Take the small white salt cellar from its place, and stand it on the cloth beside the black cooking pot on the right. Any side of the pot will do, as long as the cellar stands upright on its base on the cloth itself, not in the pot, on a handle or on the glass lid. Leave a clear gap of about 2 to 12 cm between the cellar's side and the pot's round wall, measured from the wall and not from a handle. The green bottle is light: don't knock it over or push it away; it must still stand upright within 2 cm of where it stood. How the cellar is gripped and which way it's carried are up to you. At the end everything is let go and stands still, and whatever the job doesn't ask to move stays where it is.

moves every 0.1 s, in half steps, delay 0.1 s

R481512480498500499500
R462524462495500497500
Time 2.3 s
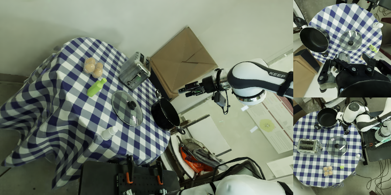C526 R613549393488597522413500451088e639452265

R431546429491500496500
R408564403488502495500
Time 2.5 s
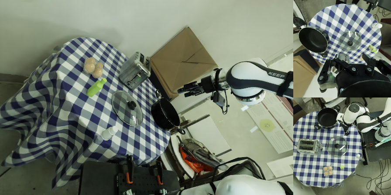C526 R610550391489597521413500451088e639452265

R396578386488502493500
R393584376488502493500
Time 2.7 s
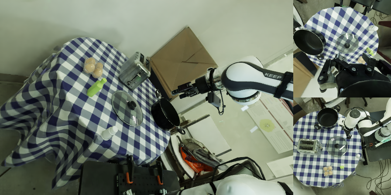C526 R603556384491598517413500451088e638452265

R396590377490502494500
R399596383491504496500
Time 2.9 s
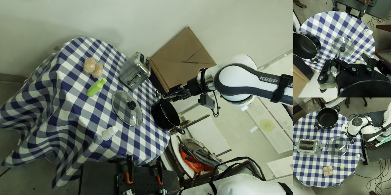C526 R592564373494599511413501450088e637452264

R402604388491504496500
R406612394488504495500
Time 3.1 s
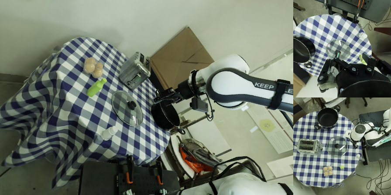C526 R584571364496600509413501450088e636451265

R410622403488504495500
R412628410488504495500
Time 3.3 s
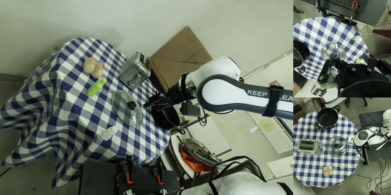C526 R579577358497600507413501450088e634451267

R424628426489504497500
R435624438489504497500
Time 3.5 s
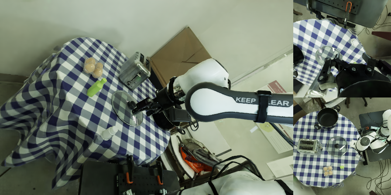C526 R572588350499600504413502450088e629450275

R455608460491504498500
R471594476494504499500
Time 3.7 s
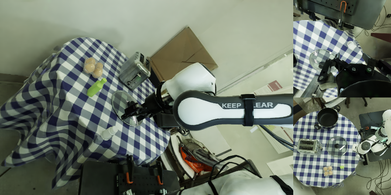C526 R568596346500600501413501450088e624450283

R482560492
R488534501
